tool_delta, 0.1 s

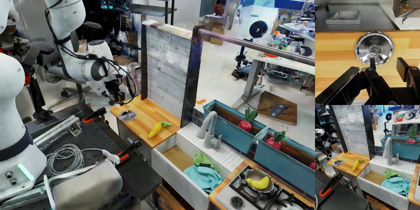R -200 634 898, 15 98 14, -66 0 76, 35. Camera 743, 0 59 81, 100 0 0

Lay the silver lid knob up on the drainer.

R490491508502496504501
